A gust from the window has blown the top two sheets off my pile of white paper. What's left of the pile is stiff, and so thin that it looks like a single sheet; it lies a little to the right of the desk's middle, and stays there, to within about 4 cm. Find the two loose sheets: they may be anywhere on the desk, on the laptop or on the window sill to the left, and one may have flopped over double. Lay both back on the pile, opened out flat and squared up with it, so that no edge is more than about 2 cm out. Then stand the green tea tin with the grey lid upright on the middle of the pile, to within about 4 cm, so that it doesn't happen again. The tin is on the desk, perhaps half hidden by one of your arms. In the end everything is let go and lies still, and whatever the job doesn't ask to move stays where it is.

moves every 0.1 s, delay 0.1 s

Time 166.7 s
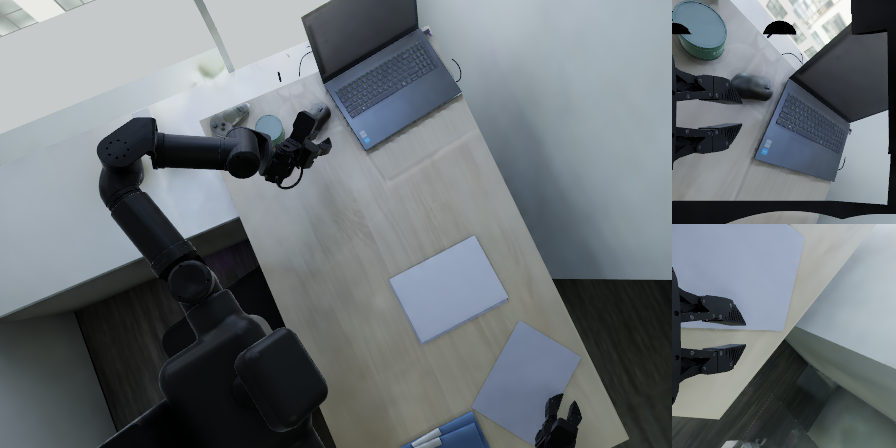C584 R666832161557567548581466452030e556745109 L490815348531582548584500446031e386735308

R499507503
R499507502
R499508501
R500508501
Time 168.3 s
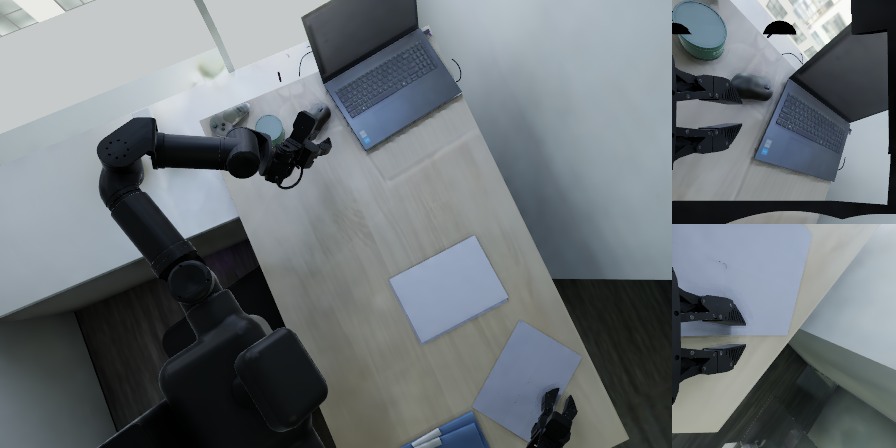C584 R667839163558566549580466451030e557751114 L490815348531582548584500446031e386735308

hold
R500502499
R500502499500500500470
R499502500500500500470
R499502499500500500478
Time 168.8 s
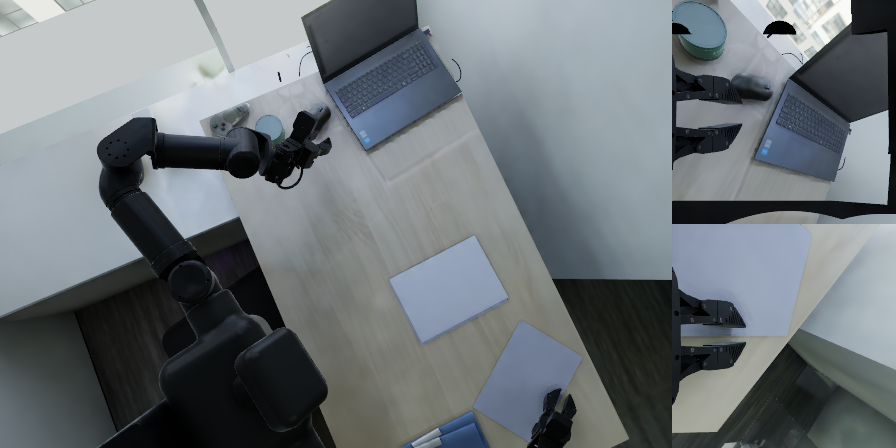C584 R667839163558566549580466451008e557751114 L490815348531582548584500446031e386735308

R499501500500500500492
R500501500500500500492
R500500500500500500492
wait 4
R498490501501500501492
R496479502502500503492
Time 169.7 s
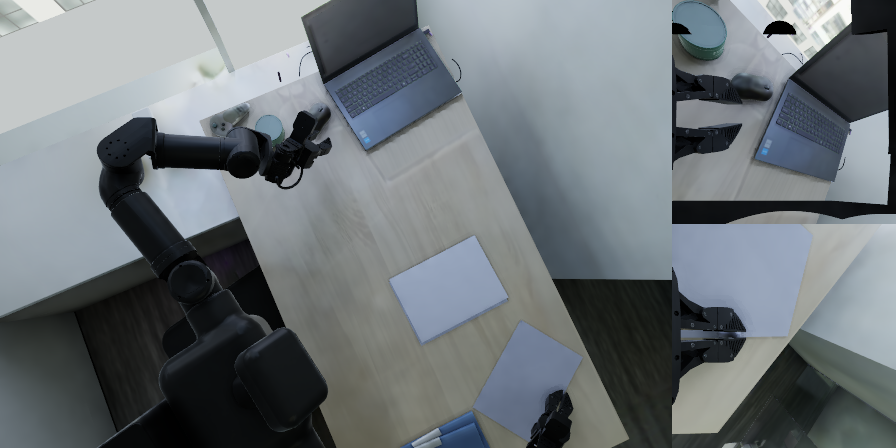C584 R666839163557566549581467451008e556749112 L490815348531582548584500446031e386735308

R495458504504500505492
R494444507505500506492
R494434509507500504492
R493435511507500504492
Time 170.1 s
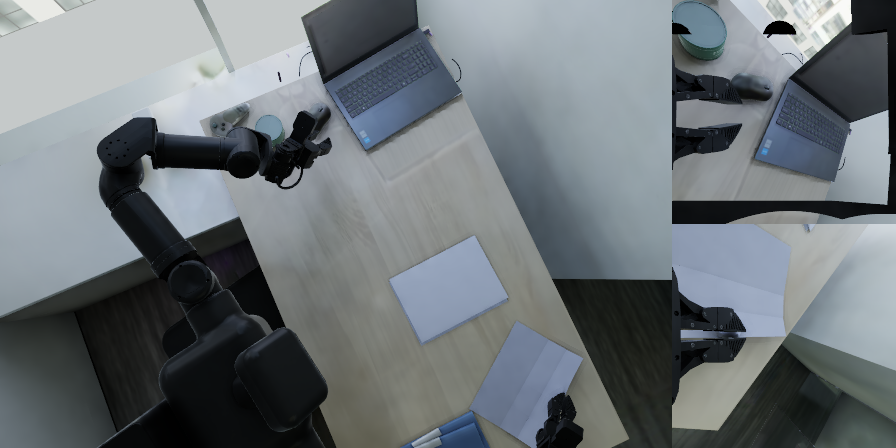C584 R661823165550569552584477450008e554740105 L490815348531582548584500446031e386735308

R491437510507500504492
R491436513507500503492
R491437512508500502492
R491436514509499502492
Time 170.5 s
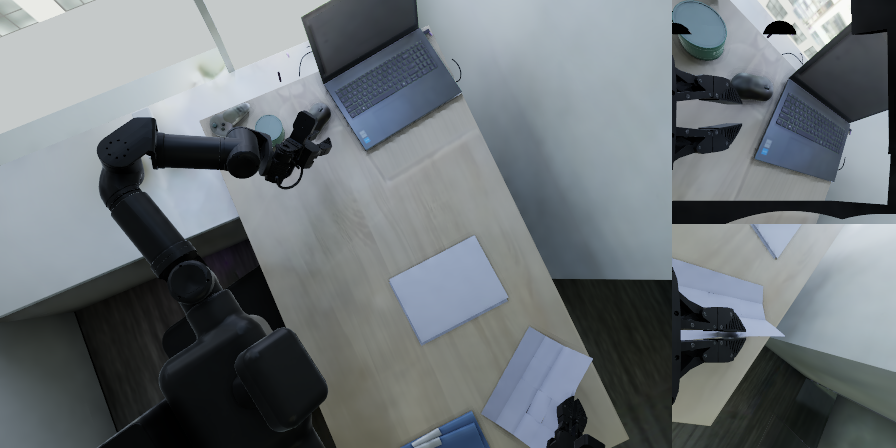C584 R657804168545568557585487449008e550733098 L490815348531582548584500446031e386735308

R492437513510499500492
R494437515512500499492
R493439514512500499492
R493439515512500498492
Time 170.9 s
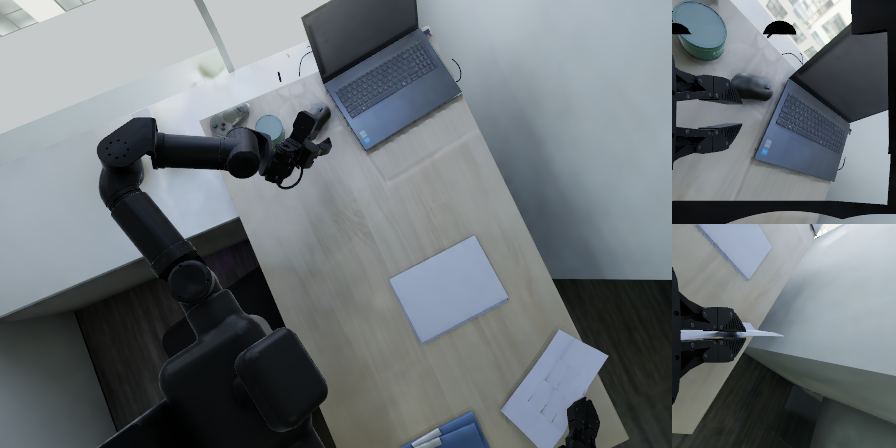C584 R652779175543559568585498448008e546729094 L490815348531582548584500446031e386735308

R497460509508500498492
R501483502
R501496499
R502496499
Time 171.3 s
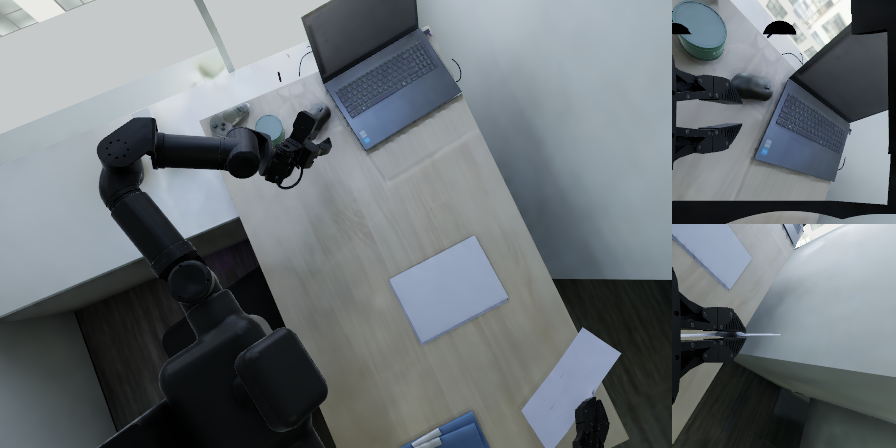C584 R651770177543554572586500448008e544728092 L490815348531582548584500446031e386735308

R502496499
R502496498
R501496499
R501497499
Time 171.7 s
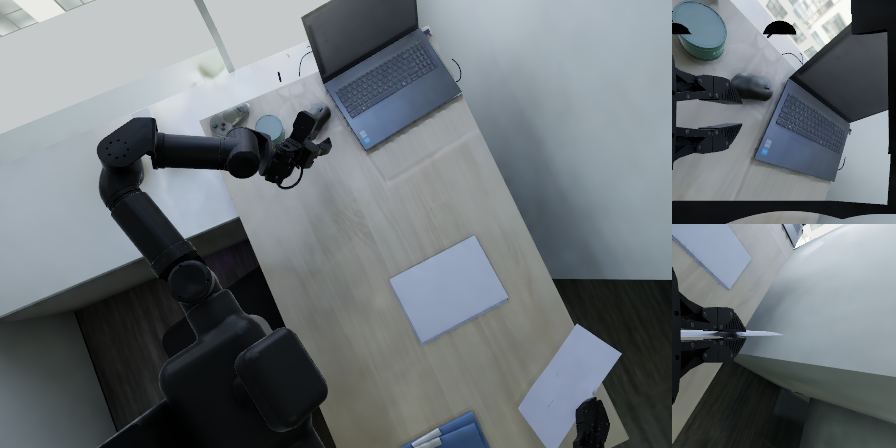C584 R651769177544554572586500448008e544728092 L490815348531582548584500446031e386735308

hold
hold
hold
hold
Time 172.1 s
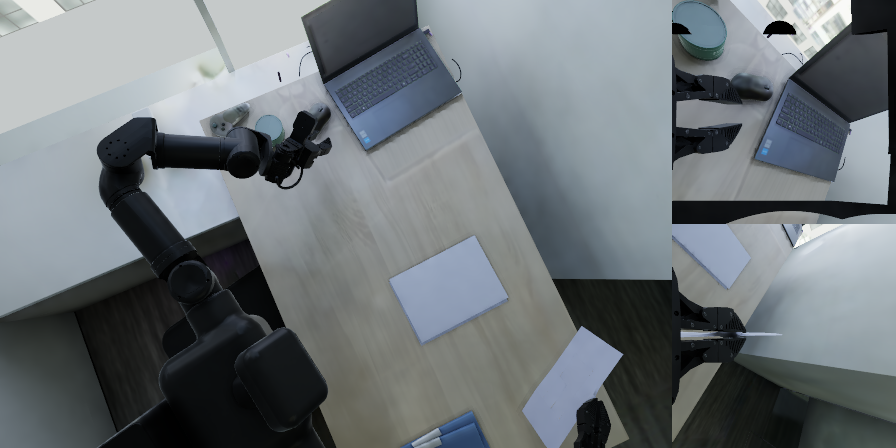C584 R651769177544553572585500448008e544727092 L490815348531582548584500446031e386735308

hold
hold
hold
hold
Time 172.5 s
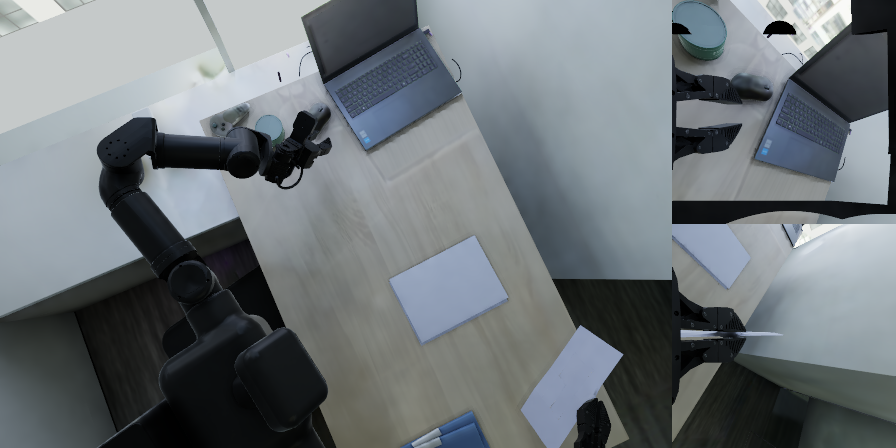C584 R651769177544553572585500448008e544727092 L490815348531582548584500446031e386735308

hold
hold
hold
hold
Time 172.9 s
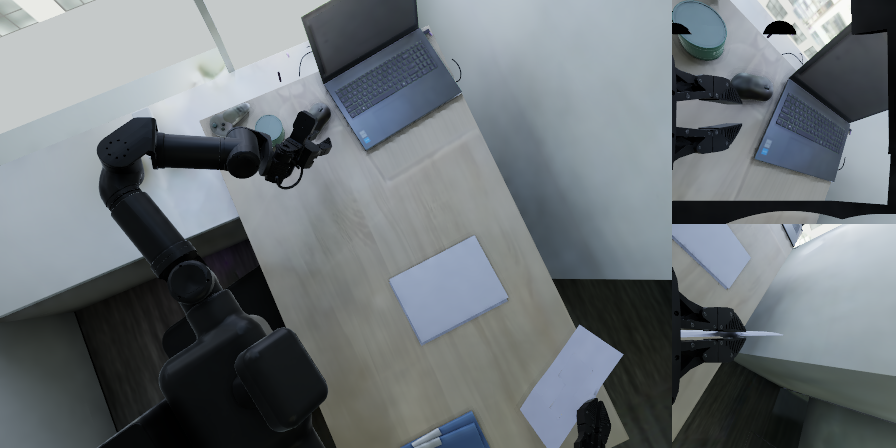C584 R651769177544553572585500448008e544727092 L490815348531582548584500446031e386735308

hold
hold
hold
hold
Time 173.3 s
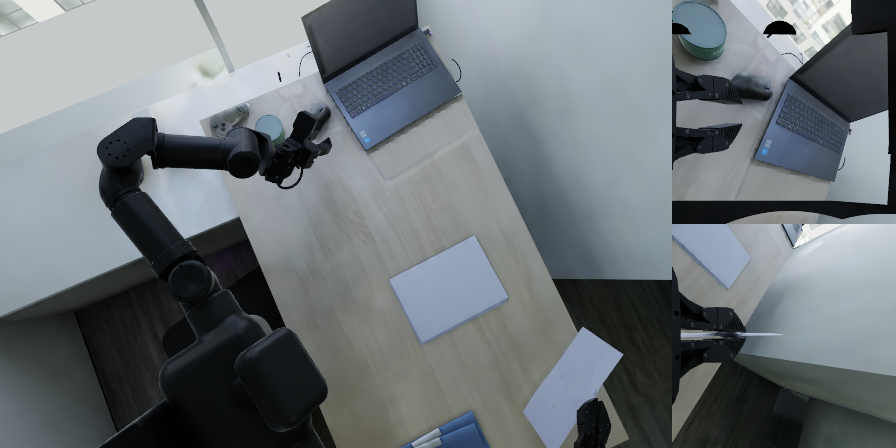C584 R651769177544553572585500448008e544727092 L490815348531582548584500446031e386735308

hold
hold
hold
hold
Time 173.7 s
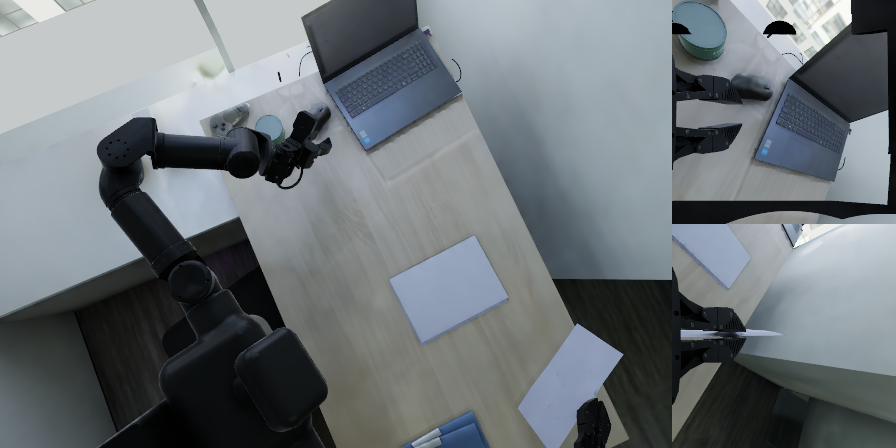C584 R651769177544553572585500448008e544727092 L490815348531582548584500446031e386735308

hold
hold
hold
hold
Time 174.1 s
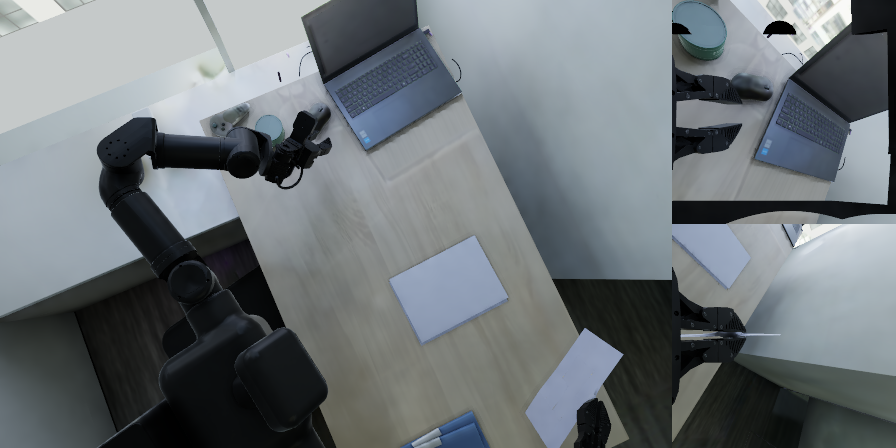C584 R651769177544553572585500448008e544727092 L490815348531582548584500446031e386735308

hold
hold
hold
hold
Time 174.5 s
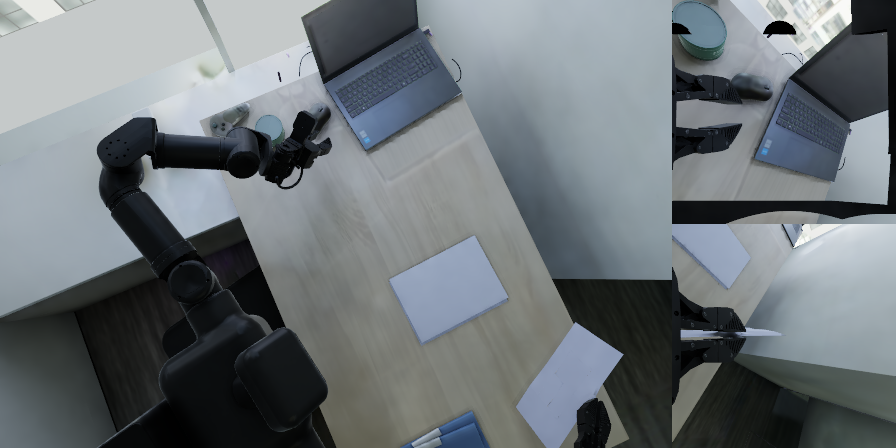C584 R651769177544553572585500448008e544727092 L490815348531582548584500446031e386735308

hold
hold
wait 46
R496500505
R493500509
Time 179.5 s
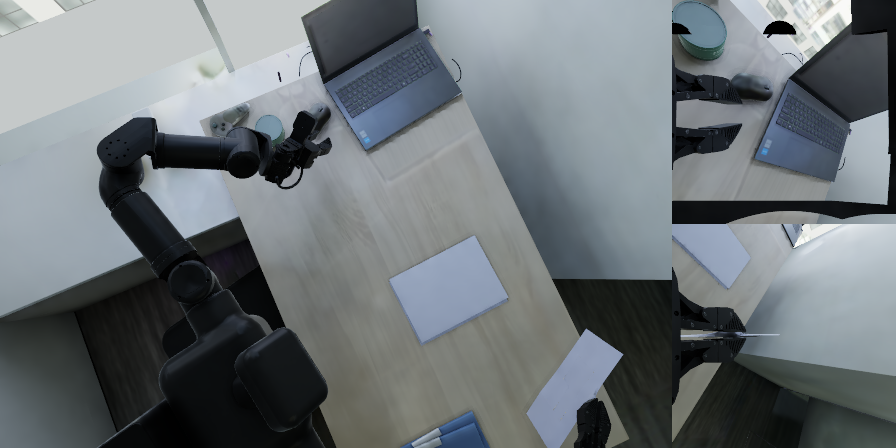C584 R651769177544553572585500448008e544727092 L490815348531582548584500446031e386735308

R484500519501500502492
R479500526
R482499523501499501492
R482498523501499502492
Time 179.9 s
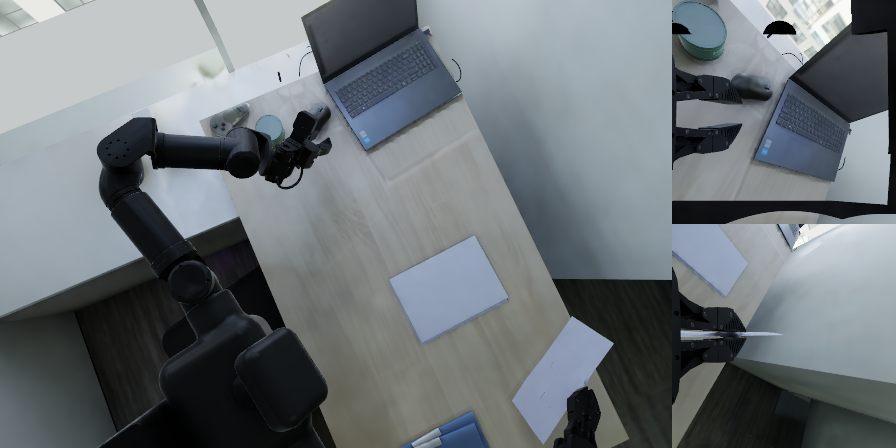C584 R644769186543553573585502448008e544727091 L490815348531582548584500446031e386735308

R480499525
R475498531501499502492
R482499522
R483499522502499501492
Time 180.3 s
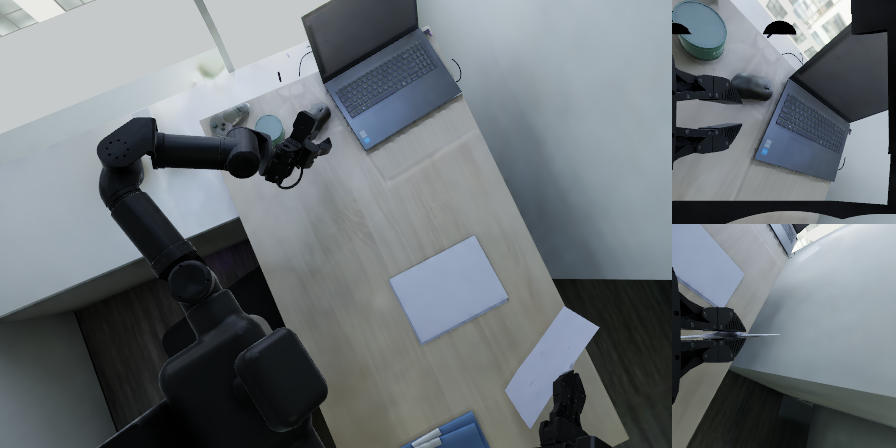C584 R637769193542554573585505447008e544727092 L490815348531582548584500446031e386735308

R480499526502499501492
R474501532501498502492
R482503522
R482501523501499502492
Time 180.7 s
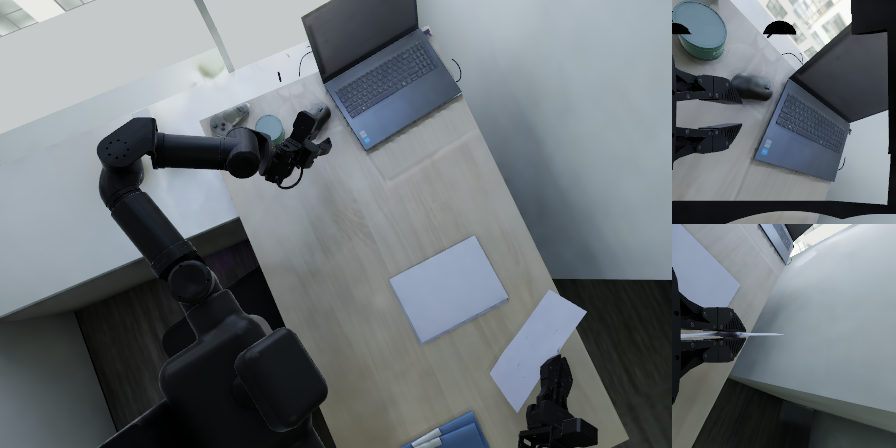C584 R629769204541554574585508448008e545727093 L490815348531582548584500446031e386735308

R480500526
R474499533502499502492
R482499523
R482500522501499502492
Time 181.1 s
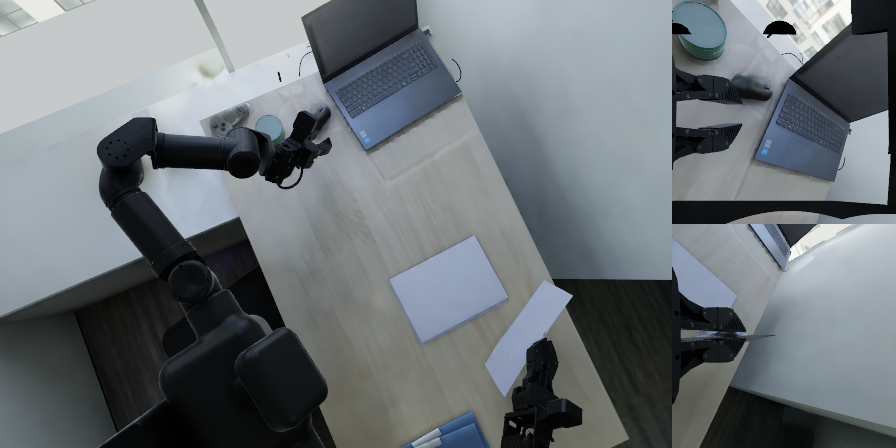C584 R622769213540553575584511447008e547728095 L490815348531582548584500446031e386735308

R479500526
R473499533501498502492
R482499523
R483499522502499501492
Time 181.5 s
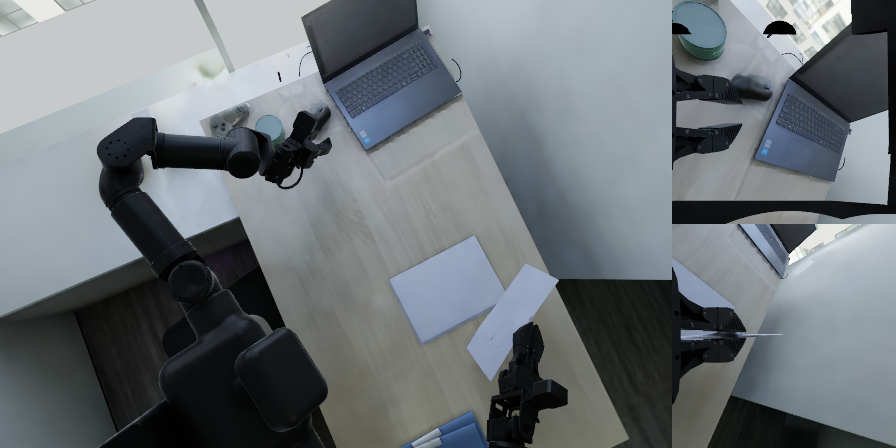C584 R615769221539554575584513447008e550729098 L490815348531582548584500446031e386735308

R480499526502500502492
R472502532501498503492
R481503522
R482502522501499502492
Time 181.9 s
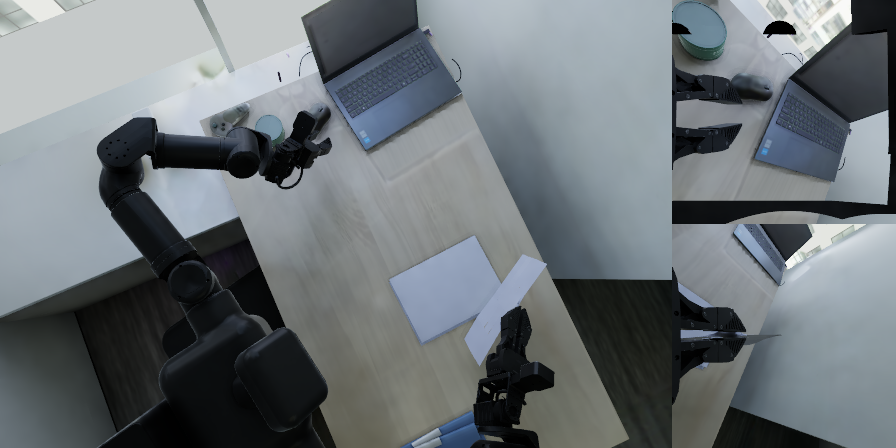C584 R607768231537553576584516448008e554730103 L490815348531582548584500446031e386735308

R479502525
R471503532501499503492e513513520
R480504522e508512514
R480503522501499502492
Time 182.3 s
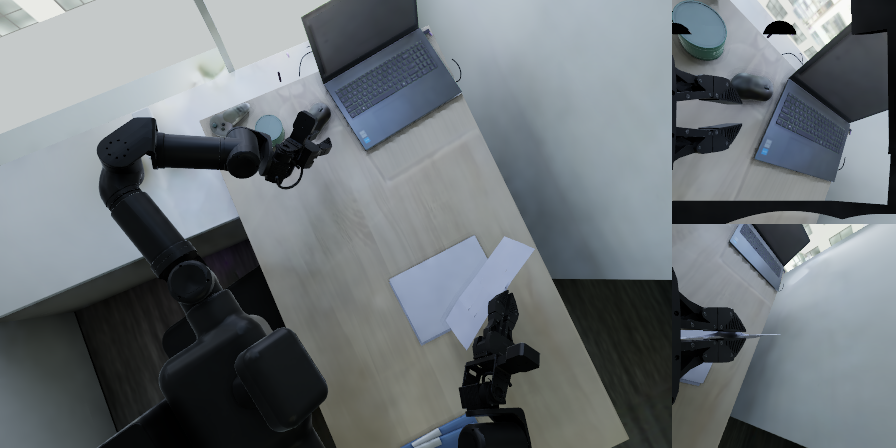C584 R600768240536553577583519448008e558733109 L490815348531582548584500446031e386735308

R479501525501500502492
R471501533502498503492
R481502522501498502492
R481503521501499502492
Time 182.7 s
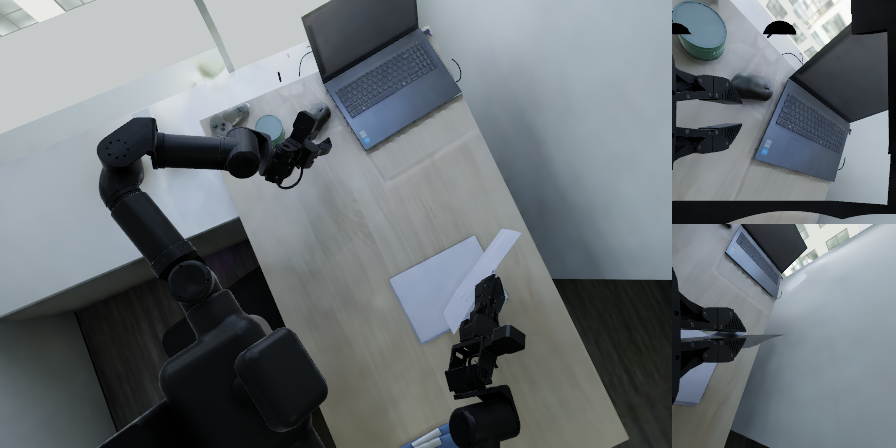C584 R592768250535552578583521448008e561736116 L490815348531582548584500446031e386735308

R479503524501500503492
R470505531501498503492
R480505521
R479505521500499502492e505513521
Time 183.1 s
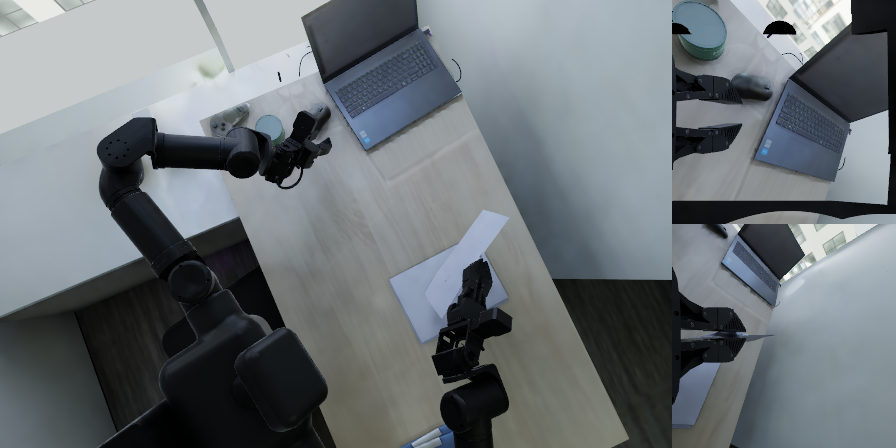C584 R585768259534552578582524449008e564739124 L490815348531582548584500446031e386735308

R478504525501500503492e505516527
R472502532502499504492
R483501521
R482501521
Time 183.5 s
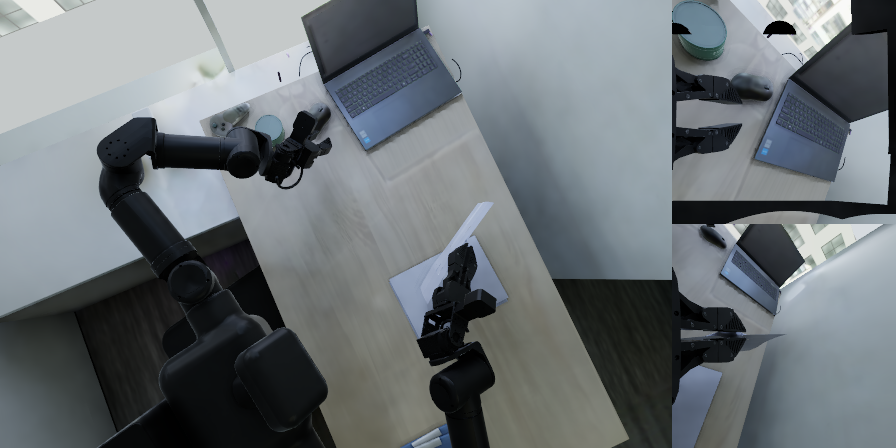C584 R577768268533552579582527449008e566743134 L490815348531582548584500446031e386735308

R480502525501500502492
R472503531501499503492
R482504520
R482504520501499502492
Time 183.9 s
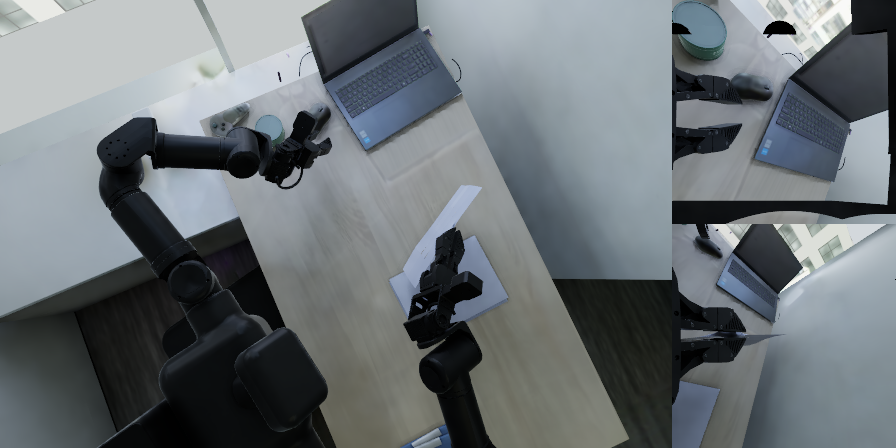C584 R570768276532552579581529449008e567746143 L490815348531582548584500446031e386735308

R481503525
R472505530501499503492e495516536
R481505519e495513523
R483504519
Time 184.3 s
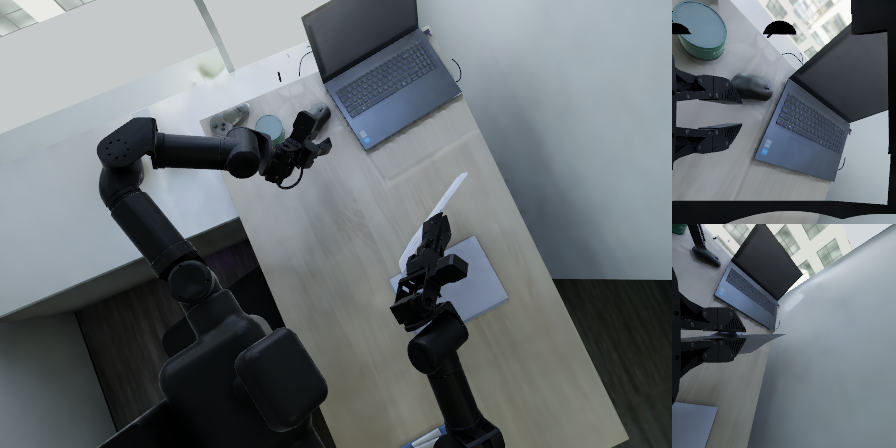C584 R563768285531551580580531449008e566749153 L490815348531582548584500446031e386735308

R482502525501501502492
R474503529501499503492
R474507528500499503492
R476508528501500502492
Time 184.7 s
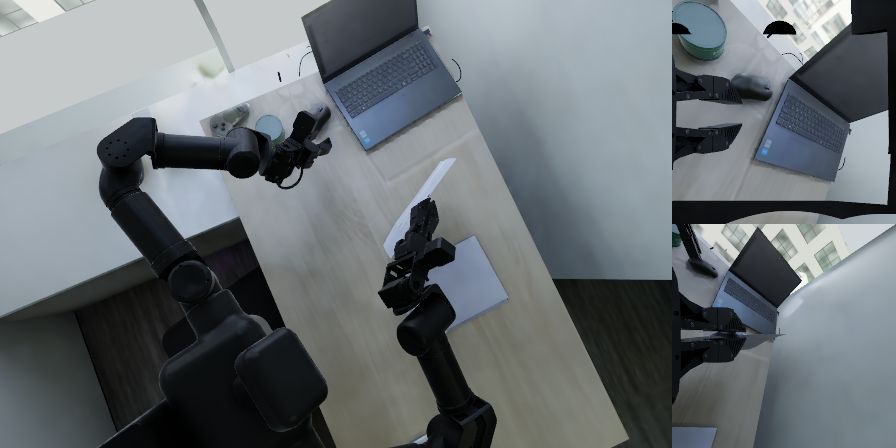C584 R555768296530551581579535449008e563753165 L490815348531582548584500446031e386735308

R477507524e487512527
R477509524500499503492e486512526
R476508527501500504492
R481504522
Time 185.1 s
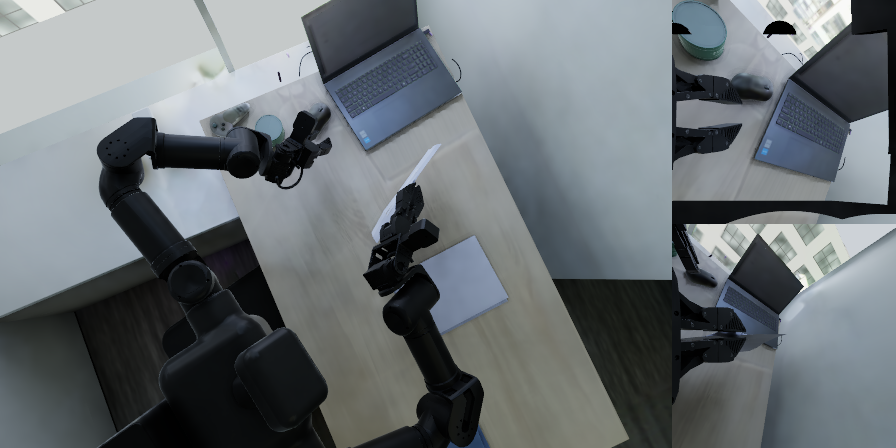C584 R547770306529550582578538450008e558756176 L490815348531582548584500446031e386735308

R479508522
R478510526500500502492
R478508522
R479508521500499502492
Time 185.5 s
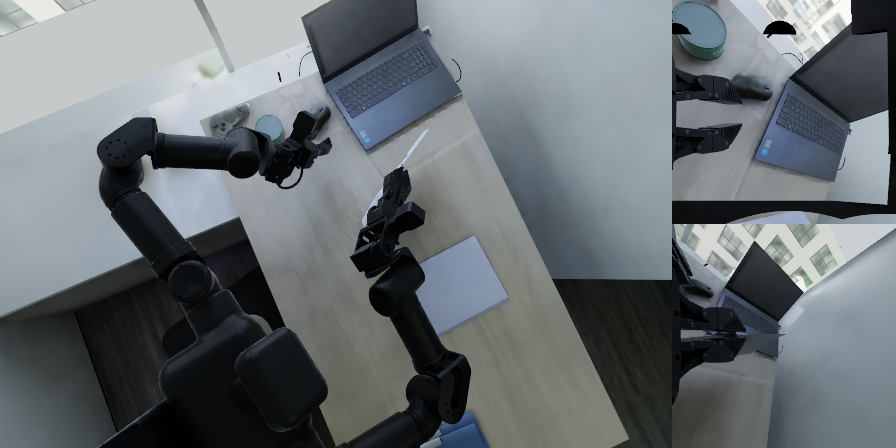C584 R539772315528549582577540450008e552757185 L490815348531582548584500446031e386735308

R478509525501500502492
R479508522
R490514514498498502492
R502518511497498503492
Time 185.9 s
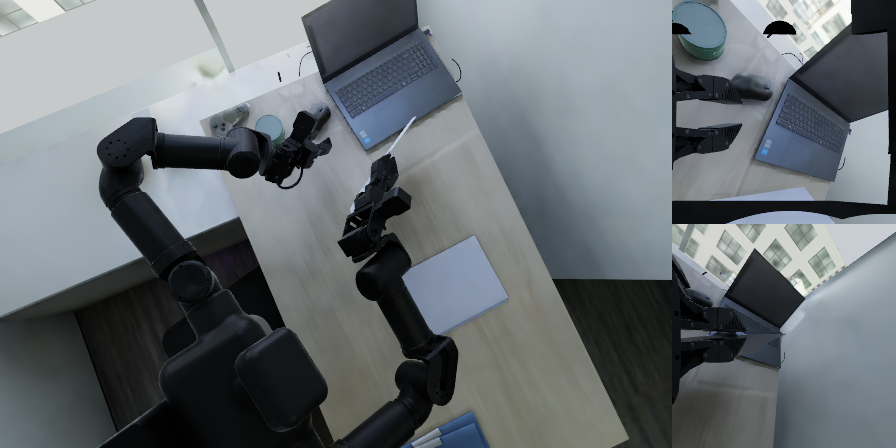C584 R533774323525550583576542451008e548757192 L490815348531582548584500446031e386735308

R510526512494498504492
R511530514493497504492e499487509
R511522511495498503492e501486507
R518519503494497501492
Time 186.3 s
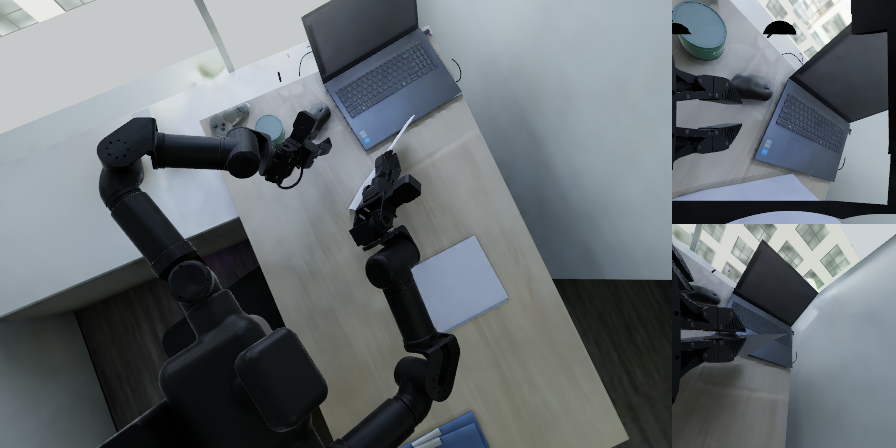C584 R538784328520557580575543450008e547754194 L490815348531582548584500446031e386735308

R522522498492496501492
R524517496493498500492
R526513491495500498492
R527512486495500496492
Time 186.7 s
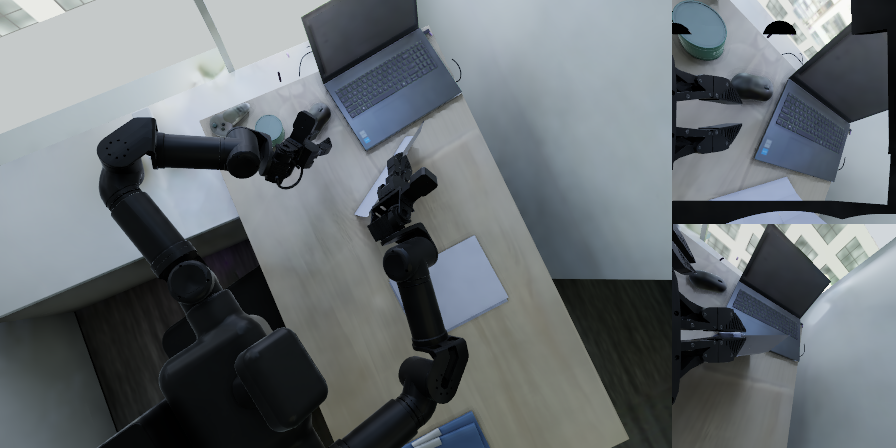C584 R545790326516564575578539451008e550750193 L490815348531582548584500446031e387735308

R530513484495500495492
R529514484496500495492 L507501497
R529516483496500495492 L514503494
R527517483496500496492 L515504493
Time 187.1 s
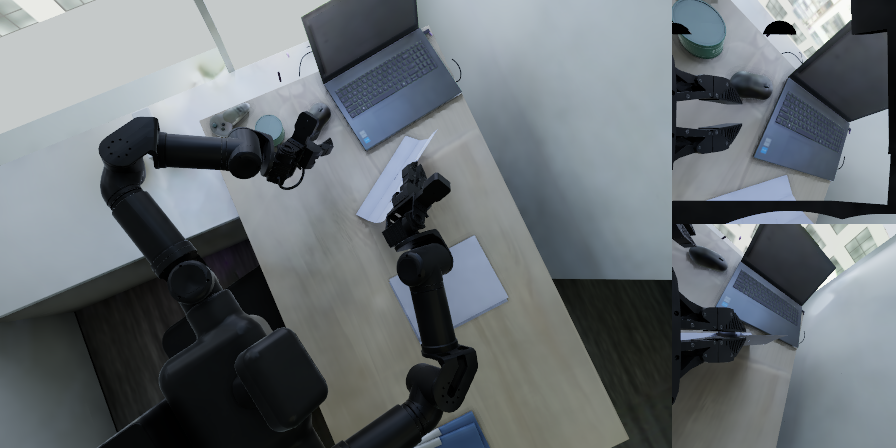C584 R557795320520567572580531448008e553749190 L494815347531582548584500445031e389736309

R524518484497500496492 L520506491
R524521484497500496492 L528507488
R522524483496500496492 L533508485
R520527484496500496492 L532509486
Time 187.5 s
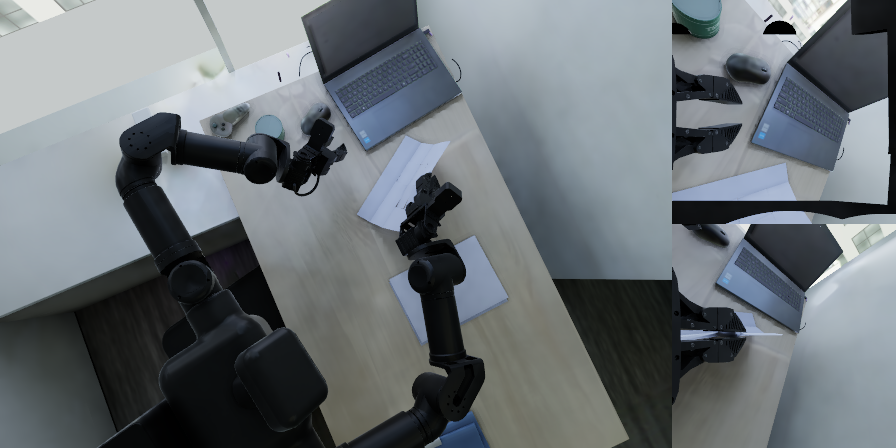C584 R566800315524568570581525448008e555749186 L503816343531582548584500445031e397738313

R520529485496500495492 L531509486
R520530484496500495492 L531509486
R518531486496500496492 L531508487
R517533487496501496492 L531508487
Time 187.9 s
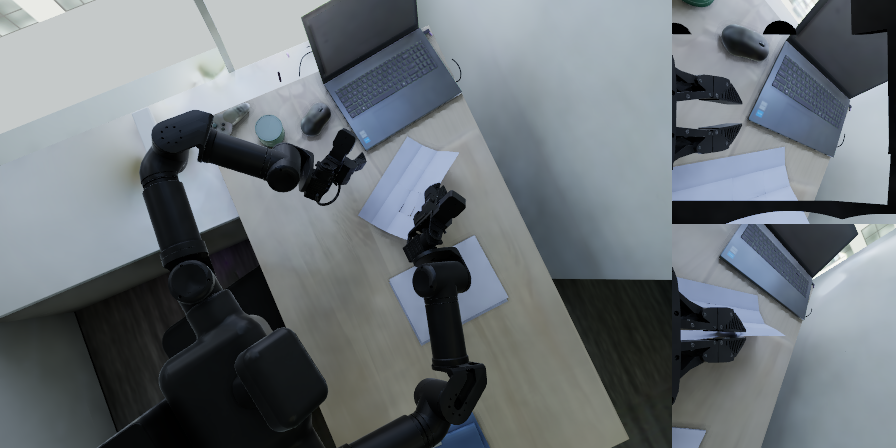C584 R575811309529569566583516447008e556751183 L518819337531582548584500445031e413741318

R515534488496501496492 L532508487
R507523492497500498493 L518506492
R506525493497500498493 L517509493
R507530494497500496493 L523512492
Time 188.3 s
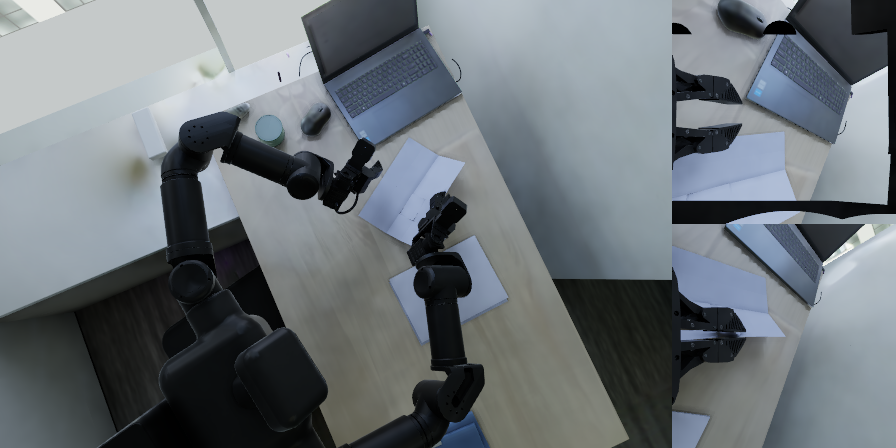C584 R580820306533570564583510446008e556754182 L528822333531582548584500446031e425744319

R506536492496500496493 L527514487
R501524495498499498493 L514510494
R500519497498499499493 L508512497
R501519497498500498493 L507515498
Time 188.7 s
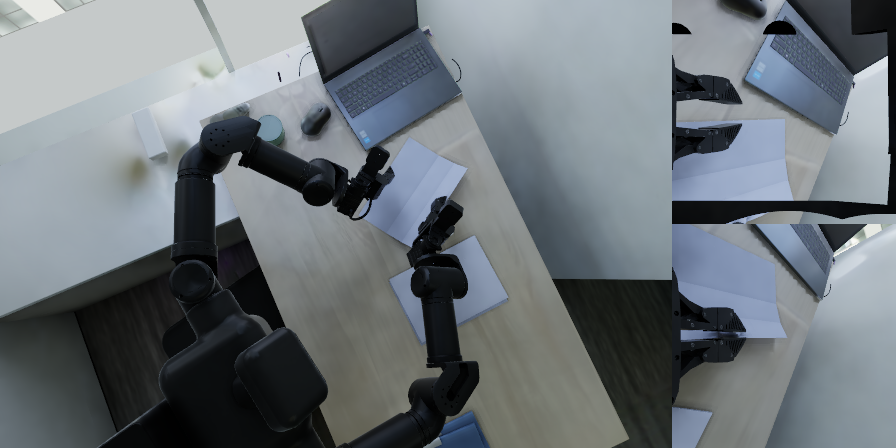C584 R583829304535570562584506446008e554756183 L536825329531582548584500445031e433747319

R500520497 L507516496
R498518498498500499493 L505514498
R499514498 L505511498
R498511499499499499493 L504509498
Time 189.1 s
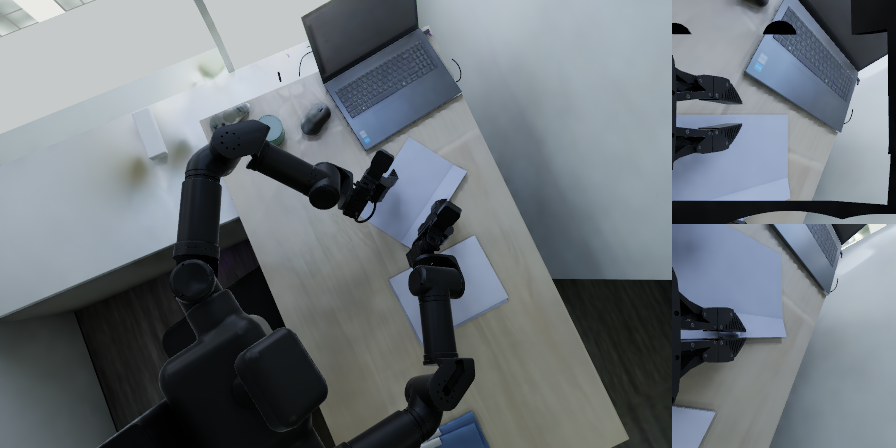C584 R584835303537570560584502445008e552758184 L539830328531582548584500445031e437749318

R499511498 L503508498
R499511498499500499493 L503508499
R498511499 L503509499
R497511499499499499493 L503508499
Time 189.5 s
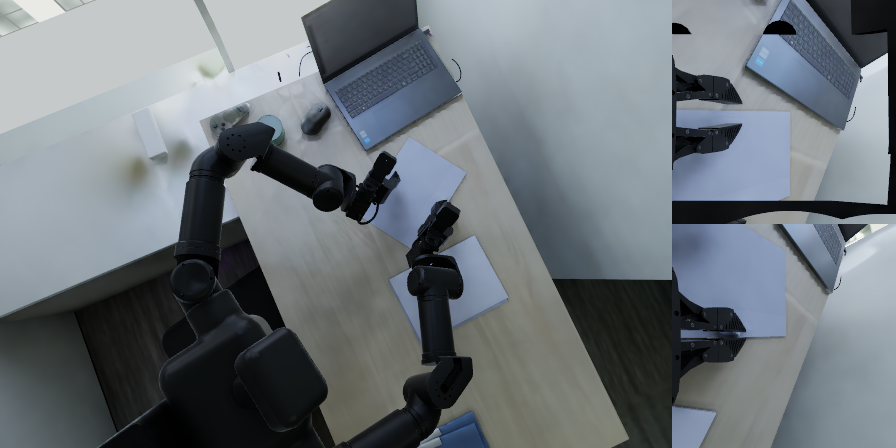C584 R585837303539570560584501445008e552759185 L541833327531582548584500445031e439751317

R497508499 L501505499
R498505499 L499503500
R498503500 L499502500
R497503500 L499502500
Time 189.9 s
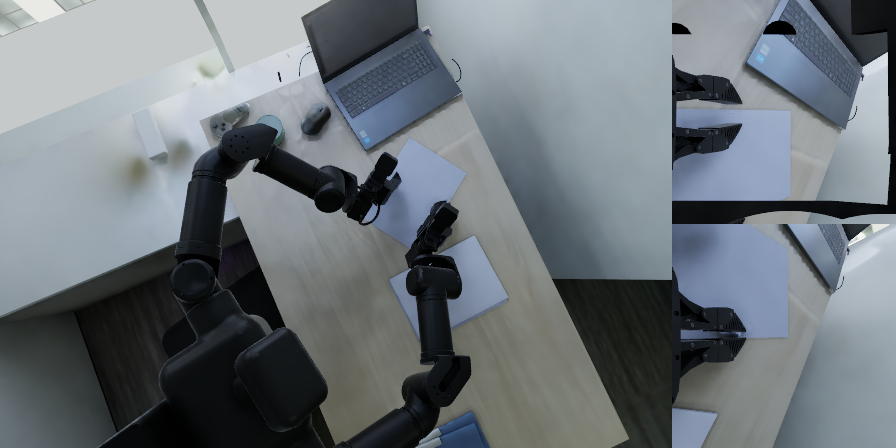C584 R584839303539570560584500446008e551760185 L542834327531582548584500445031e440751317

R497503500 L499502500
R497503500 L499502500
R498503500
R499502500
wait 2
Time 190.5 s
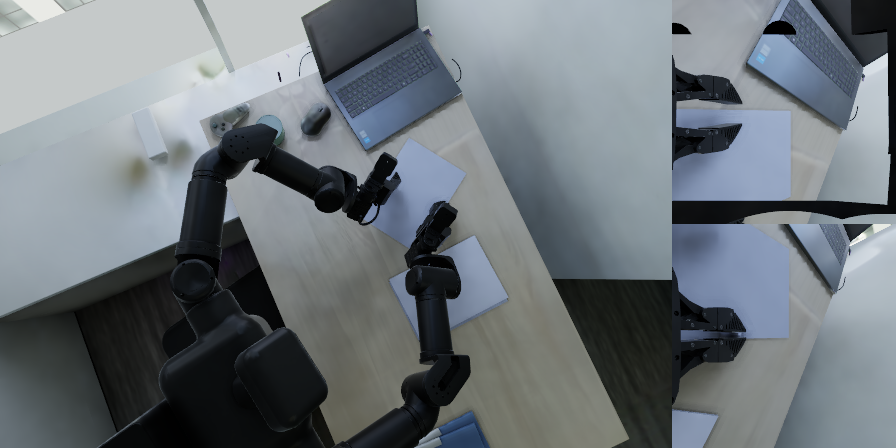C584 R584839303538570560584500446008e551760185 L541834327531582548584500446031e440751317

hold
L499503500
L499505501
L498507501
L499507500
L499508500
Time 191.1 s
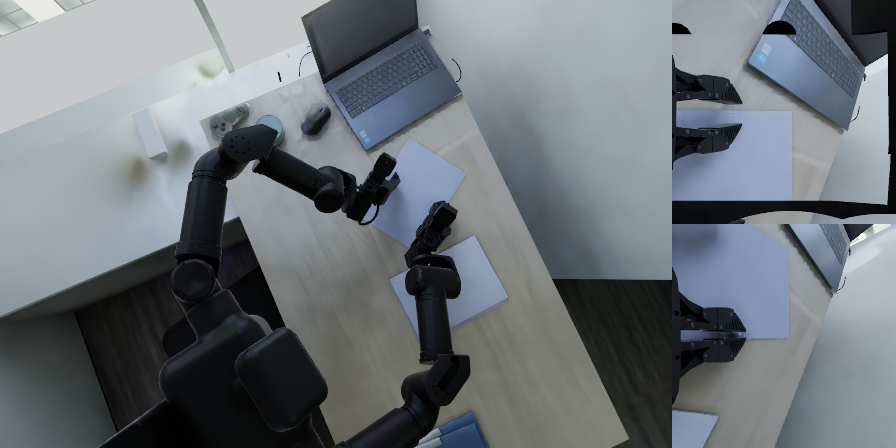C584 R584839303538570560584500446008e551760185 L541836327531582548584500446031e440752316

L499508500
L498507501
L499507500
L500505500
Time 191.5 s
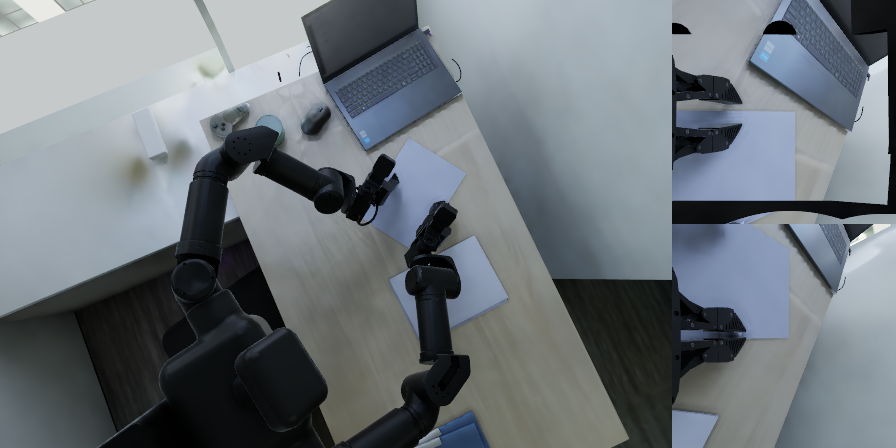C584 R584839303538570560584500446008e551760185 L541839327531582548584500446031e441753316

L500506500
L500507500
L499506500
L500500500
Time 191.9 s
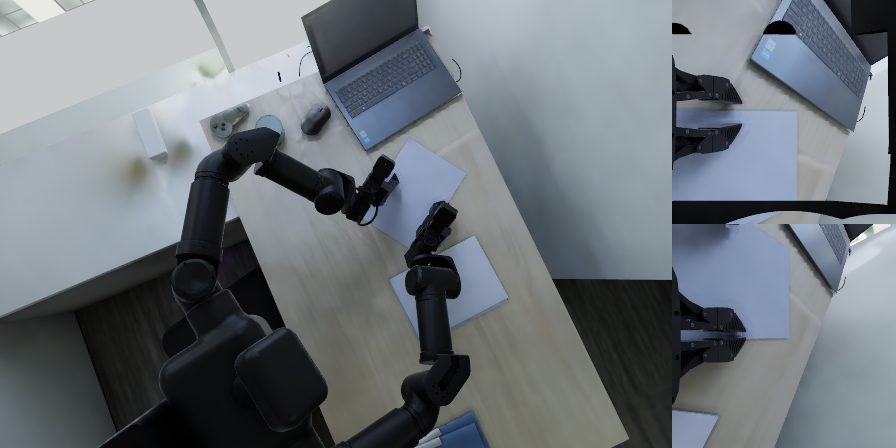C584 R584839303538570560584500446008e551760185 L541841328531582548584500446031e441754316

L500500500
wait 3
L500499500
L500499500500500500469
L500499500500500500469
